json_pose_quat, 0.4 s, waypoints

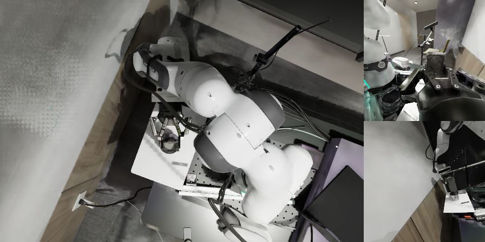R 326 15 228, -38 92 -12, 92 39 4, 50. Camera 305 -14 1545, 1 -4 -100, -93 -37 0
{"arm": {"position": [0.326, 0.015, 0.228], "rotation": [0.543, -0.403, -0.631, -0.379], "gripper": 0.050}}

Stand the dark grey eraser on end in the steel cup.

{"arm": {"position": [0.333, 0.011, 0.214], "rotation": [0.560, -0.417, -0.600, -0.391], "gripper": 0.010}}
